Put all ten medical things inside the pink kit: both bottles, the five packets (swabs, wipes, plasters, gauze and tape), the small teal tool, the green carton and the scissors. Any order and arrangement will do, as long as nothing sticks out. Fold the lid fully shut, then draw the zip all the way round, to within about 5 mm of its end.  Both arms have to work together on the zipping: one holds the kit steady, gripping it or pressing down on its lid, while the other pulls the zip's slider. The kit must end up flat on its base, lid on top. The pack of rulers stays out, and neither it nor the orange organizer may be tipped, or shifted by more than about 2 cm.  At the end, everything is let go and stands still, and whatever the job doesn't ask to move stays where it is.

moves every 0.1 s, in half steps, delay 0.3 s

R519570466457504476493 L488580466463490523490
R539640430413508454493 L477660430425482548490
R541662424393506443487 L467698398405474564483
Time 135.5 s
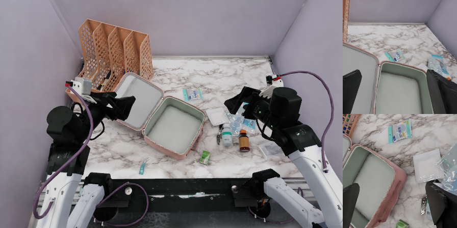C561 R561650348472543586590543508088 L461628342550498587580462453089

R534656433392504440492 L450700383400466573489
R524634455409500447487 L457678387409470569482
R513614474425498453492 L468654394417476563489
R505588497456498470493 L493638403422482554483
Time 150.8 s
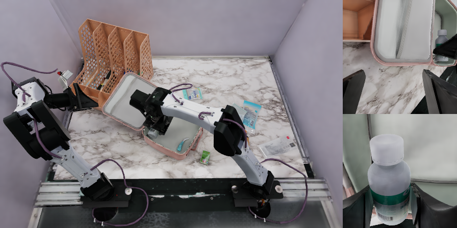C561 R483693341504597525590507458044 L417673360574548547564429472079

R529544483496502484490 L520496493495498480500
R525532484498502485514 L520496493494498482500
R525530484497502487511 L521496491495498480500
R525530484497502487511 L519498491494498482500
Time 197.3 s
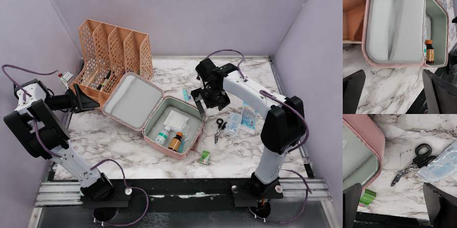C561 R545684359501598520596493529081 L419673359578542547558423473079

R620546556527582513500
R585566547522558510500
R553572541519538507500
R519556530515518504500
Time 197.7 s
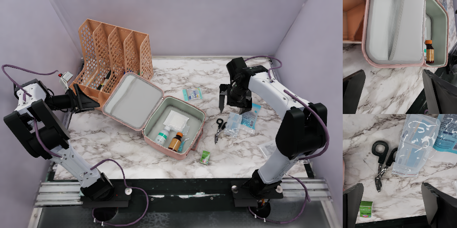C561 R569687360508598521598496482077 L419673359578542547558423473079

R501548519509508504500
R497532520507506504500
R496520522507506504500
R495510528511506505500
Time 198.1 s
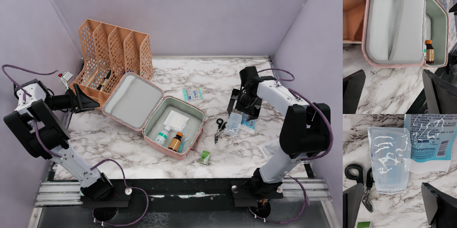C561 R579697360511597519593496464077 L419673359578542547558423473079

R495506528512506503500
R495504526511506505500
R495504526509506504500
R496504524509504504500
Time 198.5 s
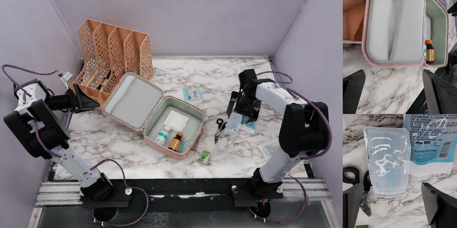C561 R579700359511598518593496464077 L419673359578542547558423473079

R498504516505504503500
R497502510
R499500504
hold
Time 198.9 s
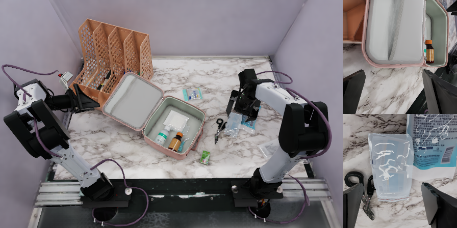C561 R579701361511597521593498462077 L419673359578542547558423473079

hold
hold
hold
hold
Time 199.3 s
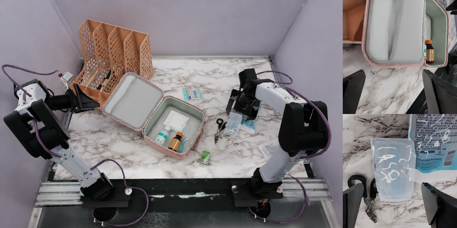C561 R579701362511597522592499461077 L419673359578542547558423473079

R506522508502500501500
R514546516504502499500
R513558512502502499500
R509560504
R502544501501498498500
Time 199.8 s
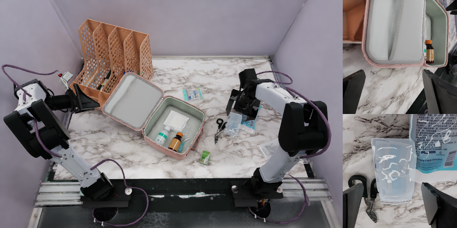C561 R579702363510597523592500461077 L419673359578542547558423473079

R502530501501498498500
R501520498
R501518496498498499500
R498510501501496498500
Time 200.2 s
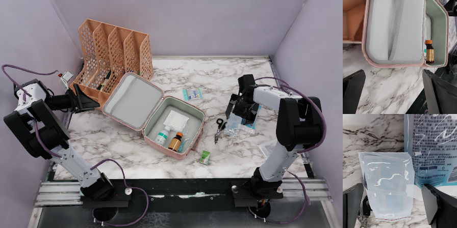C561 R580710362511597520591499459077 L419673359578542547558423473079

R494502507504496499500
R495500505
R495502505
R495502505
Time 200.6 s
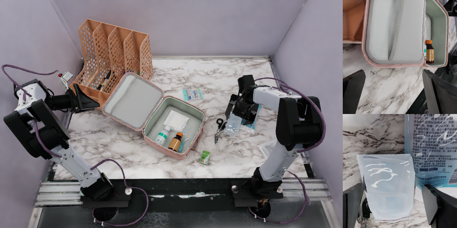C561 R580711362511597521591499459077 L419673359578542547558423473079

R495502505
R495502505
R495502505
R495500505
R497500505
R497500505
R497500505
R497500503
R497500505
R497500505
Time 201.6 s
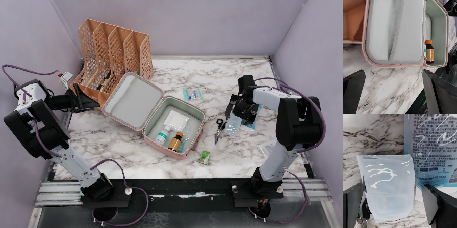C561 R580711362511597521591499459077 L419673359578542547558423473079

R497500503
R497500503
R497500503
R497500503502498501460
R497500503502498501460
R495500505501498502460
R493500504501498502460
R493500502501498502460
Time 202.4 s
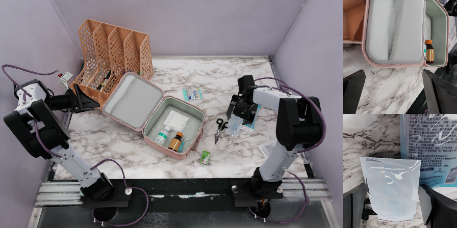C561 R581711363512597522591497459064 L419673359578542547558423473079

R493500502501498502460
R493500502
R493500502
R493500502
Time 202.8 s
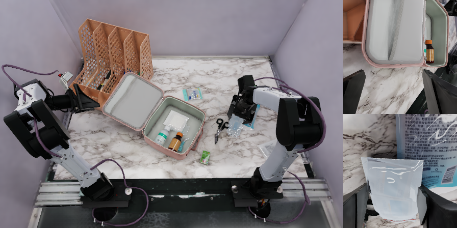C561 R581711363513597522591497459060 L419673359578542547558423473079

R493500502
R494500500
R494500500
R494500500
R494500500
R494500500
R496500499
R496500499
R496500499
R496500499
R496500499
R497470472487498503490
R500442446475498502490
R500396444475498502490
R505352450478498498490
R497330479493490496490
R489328495501482496490
R450372495502456494490
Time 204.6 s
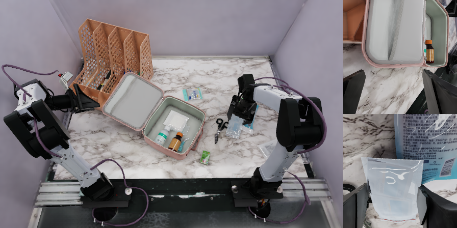C561 R579706360509598516592498461059 L419673359578542547558423473079

R415412492502434494490
R381450479498414493490
R365468477496404493490
R363480478494402492490
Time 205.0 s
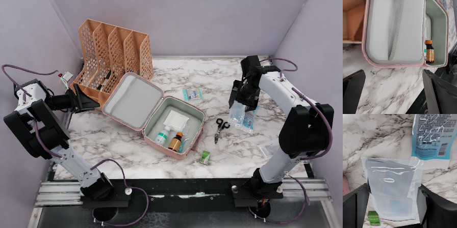C561 R575686365506597523594502467059 L419673359578542547558423473079

R364488481492402490490
R369492478490402489490
R372488475491400487490
R377486472491400487490
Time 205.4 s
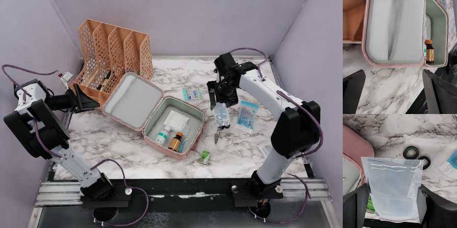C561 R548681363492596526598503519059 L419673359578542547558423473079

R382486471489398487490
R376488484496406491490
R366488500503412495490
R395514516510442501490
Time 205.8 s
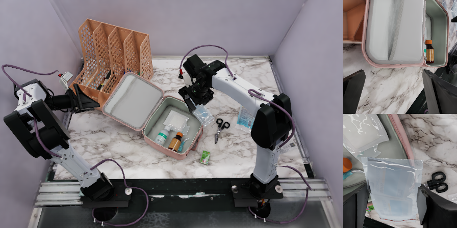C561 R523682361482597519577502564059 L419673359578542547558423473079

R424538528513468506490
R478568519508490502490
R502584525508500500490
R517600515503502497490
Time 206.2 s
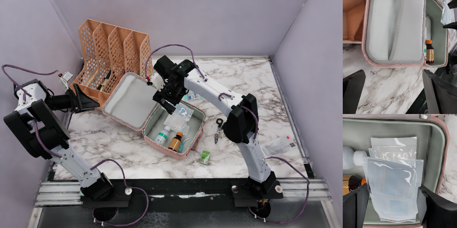C561 R498684362473595514546500589059 L419673359578542547558423473079

R522594510502502494490
R525564509502502494490
R525544507500502492490
R527524507498502491490
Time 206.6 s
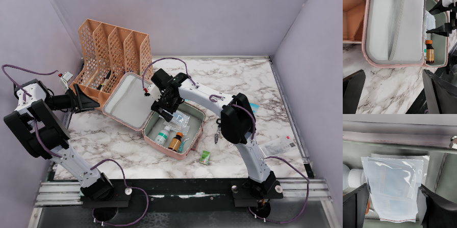C561 R496698361473596512542500591059 L419673359578542547558423473079

R528512503496502491490
R530508504496502491514
R530504504496502491512
R528504505496502491511
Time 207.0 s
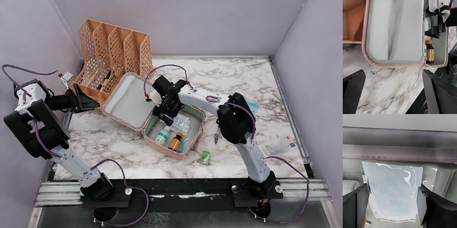C561 R497707360474596512542501591059 L419673359578542547558423473079

R528502505498502491500
R528502505498502491500
R528502505498504491500
R526502505496504491500
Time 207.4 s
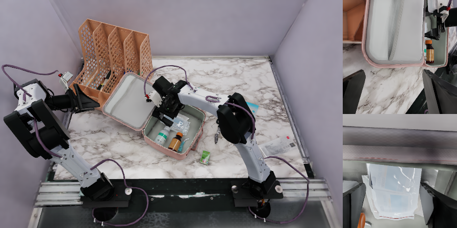C561 R497707360474596511542501591071 L419673359578542547558423473079

R524502502496502491500
R517500498498502493500
R509500496
R505500497
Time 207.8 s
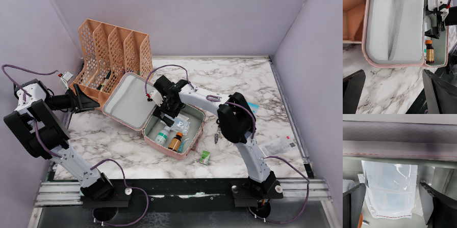C561 R499707361475596511543501590071 L419673359578542547558423473079

hold
hold
hold
R495498503
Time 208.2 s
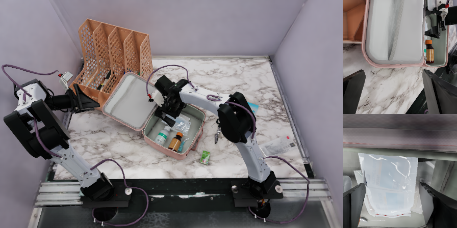C561 R501708360478597510543500590071 L419673359578542547558423473079

R493498502
R493498502
R493498502
R493498502
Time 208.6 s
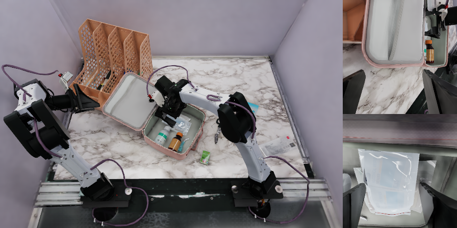C561 R501708360479597510543501590071 L419673359578542547558423473079

R495498505
R515448481492498492500
R538398458482496483500
R528358479488484491500
R515344500499472504500
R525382546512450518506
R541428581518432525506
R576472603516422525511
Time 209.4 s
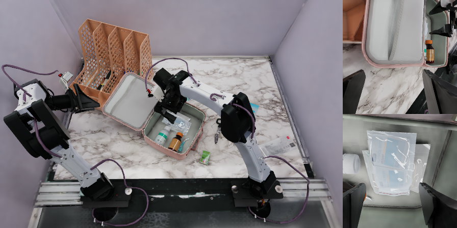C561 R502694360480598508542501591071 L419673359578542547558423473079

R592480615519420530507
R587486618523420531510
R577498616523422531506
R565534608522432526505
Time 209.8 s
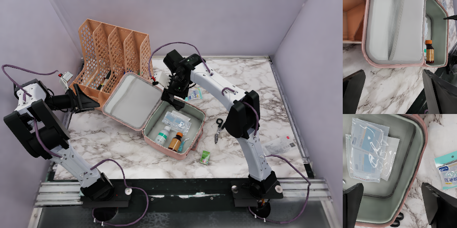C561 R509684373468594509519498598079 L419673359578542547558423473079

R560564601519444522500
R546588560505464512500
R525588538498480508500
R501564513495488505500
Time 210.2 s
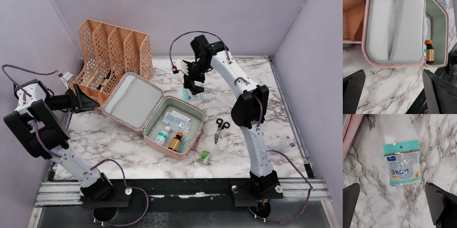C561 R525685395455589509493487599087 L419673359578542547558423473079

R485540502494492507500
R479512501498494508500
R480494499502494509500
R483488495502494509500
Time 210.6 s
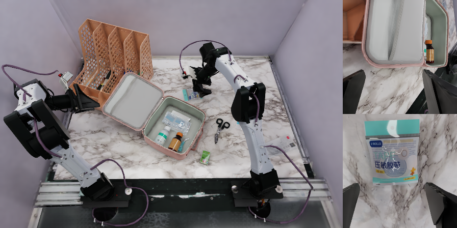C561 R533701400455589502487492599088 L419673359578542547558423473079

R483488493502494509500
R483488493500494508500
R484488492500494508500
R486488492500496506500
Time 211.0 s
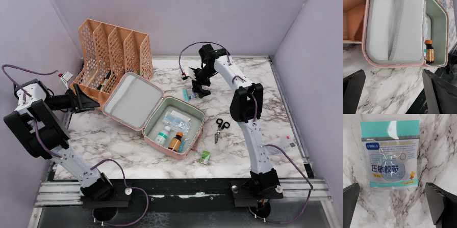C561 R533703401455589501486492599088 L419673359578542547558423473079

R489490493501496504500
R491490494
R494484498
R495480503
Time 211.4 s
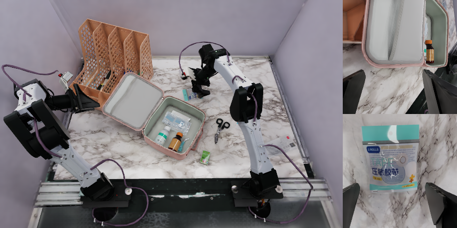C561 R532703401453588500485492599088 L419673359578542547558423473079

R497478503
R501482504
R501486504
R501496502
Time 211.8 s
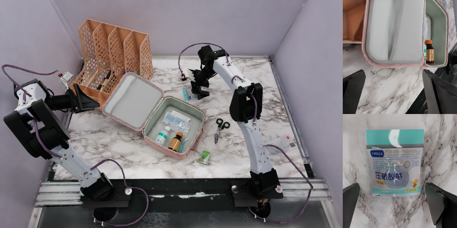C561 R531704400453588499484493598088 L419673359578542547558423473079

R502504501
R502506501
R502506501
R502506501
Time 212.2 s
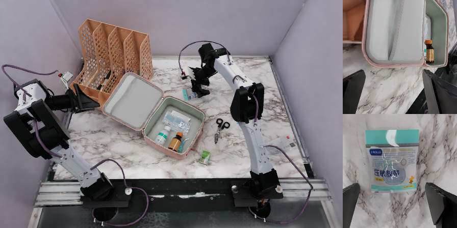C561 R531701400452588501484490598088 L419673359578542547558423473079

R502506501
R502506501
R502506501
R502506501
R502506501
R502532499493502496500
R503558495487502494500
R503572497485502494500
R504586491481502493500
R506580485481502493500
R506562485485502494500
R505540489489502495500
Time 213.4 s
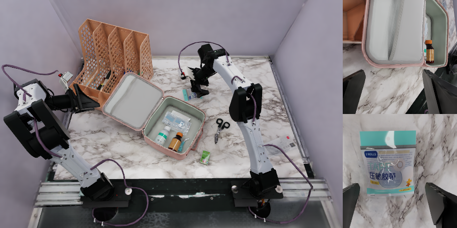C561 R530705402452588501484491598088 L419673359578542547558423473079

R504532491493502496500
R503522495495502497500
R503514497
R504514493495502497500
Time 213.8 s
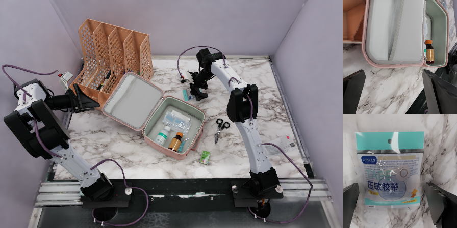C561 R530710402453588497484494599088 L419673359578542547558423473079

R503514495495502497500
R506522487493502496500
R506522485491502496500
R506522485491502496500
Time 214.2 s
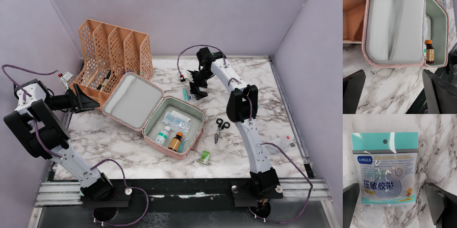C561 R530709403453588499484493598088 L419673359578542547558423473079

R506520487493502496500
R505518489493502496500
R505518489493502496500
R504514493495502497500
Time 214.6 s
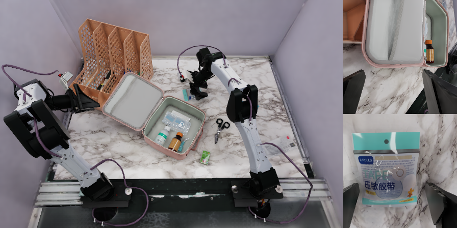C561 R530710402453588498484493599088 L419673359578542547558423473079

R503514495
R503512495
R501512496
R501512496
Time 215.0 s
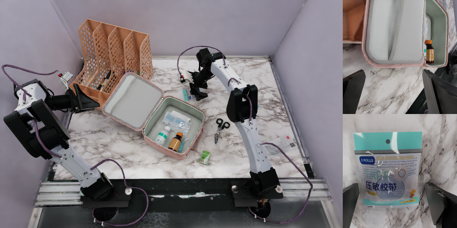C561 R530710402453588498484494599088 L419673359578542547558423473079

R501512496
R501512496
R501510496
R501510496
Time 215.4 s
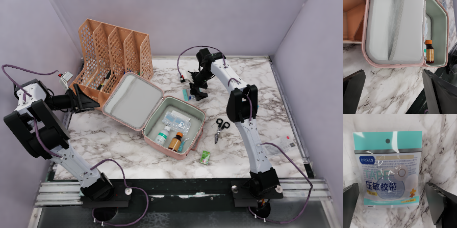C561 R530710402453588498485495599088 L419673359578542547558423473079

R501510496
R501510496
R501510496
R501510496
R501510496498498499460
R501510496498498499460
R500508500500498500460
R499506510504498501460
R499506510504498501460
R499506510504498501460
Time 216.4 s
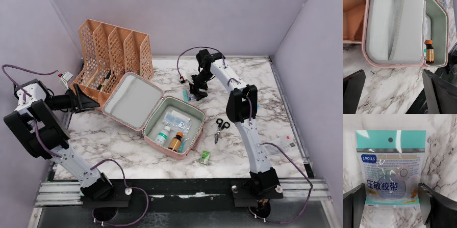C561 R531711400454589495486498599066 L419673359578542547558423473079

R499506510
R499506510
R499506510
R499506510
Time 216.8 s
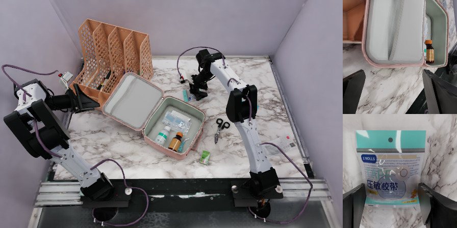C561 R531711400454589495486499599066 L419673359578542547558423473079

R499506510
R499506510
R499506510
R499506510
R499506510
R499506510
R499506510
R499506510
R499506510
R498472514513498506490
R495440519522498510490
R497392520528502512490
R496346522533504515490
R489310524539518517490
R479280523545532518490
R461294483537554516490
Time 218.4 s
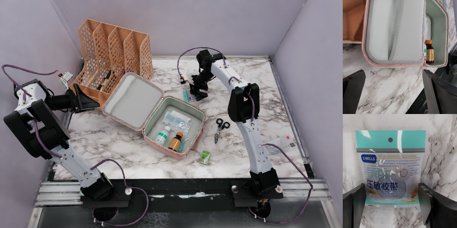C561 R531710399454589496486497599066 L419673359578542547558423473079

R439324451527570515490
R427374402511578511490
R421406384502582509490
R420422380499580510490
